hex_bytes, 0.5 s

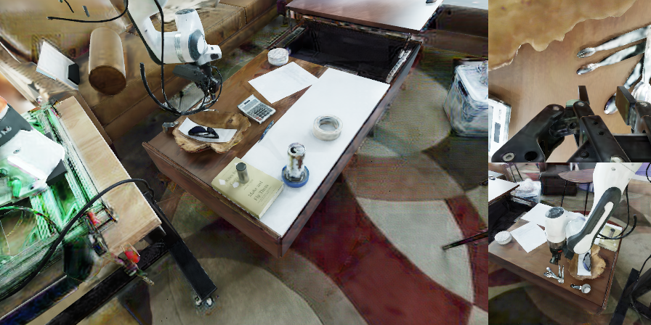R -231 666 903, 1 100 0, -83 1 56, 34. Camera 746, -9 79 61, 99 12 0

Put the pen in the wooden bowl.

81B4F67F87F17FF7F09D7
